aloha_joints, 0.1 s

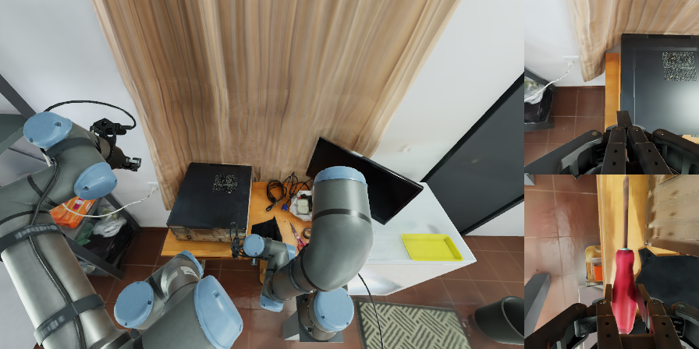R joints -12 -103 -153 -11 74 -12, 267 -53 64, 29 -1 -96, 96 -2 29, 29. L joints -45 -54 -110 -85 71 40, 373 375 532, 47 0 -88, 1 -100 0, 1. Camera -108 -61 1075, 65 -2 -76, 1 -100 3
[-0.783, -0.944, -1.917, -1.488, 1.242, 0.703, 0.01, -0.212, -1.795, -2.663, -0.198, 1.284, -0.212, 0.33]

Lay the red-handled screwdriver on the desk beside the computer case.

[-0.784, -0.945, -1.916, -1.488, 1.242, 0.703, 0.01, -0.138, -1.891, -2.537, -0.247, 1.236, -0.137, 0.00]
